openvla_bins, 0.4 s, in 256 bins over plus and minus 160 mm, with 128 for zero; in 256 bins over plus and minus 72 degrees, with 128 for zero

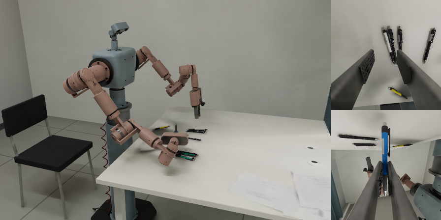R 64 140 1828, 8 -15 99, -100 -3 8, 8. L 221 40 2084, 11 97 23, -35 25 -90, 42. Camera 852, 0 -94 -34

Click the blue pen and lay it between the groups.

136 113 139 102 116 105 0 128 128 128 128 128 128 130
